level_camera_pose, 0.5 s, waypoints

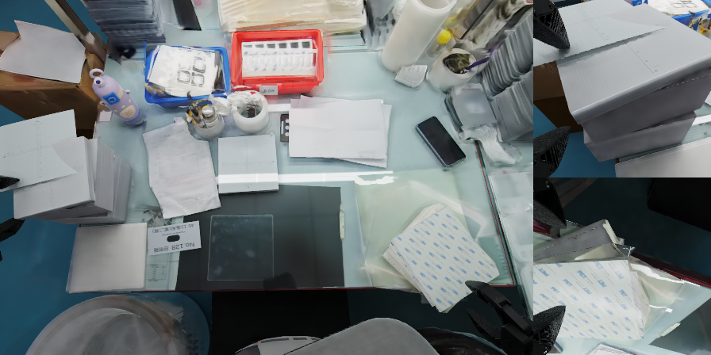R 479 780 -67, -26 77 59, -30 -64 70, 92. L -605 678 164, 15 76 63, -18 65 -74, 92. Camera 849, -2 96 29, 100 2 0
R620695233474577559470436570092 L349670291515576563482565426092

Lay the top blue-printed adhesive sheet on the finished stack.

R620697234474576559470436570092
